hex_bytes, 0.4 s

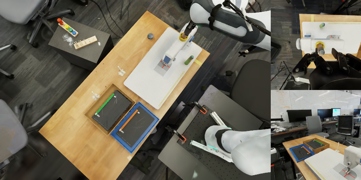R 290 695 457, 2 100 -3, -60 -1 -80, 56. Camera 1007, 0 98 19, 100 0 0

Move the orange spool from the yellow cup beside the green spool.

80080288D7F380D8055C9
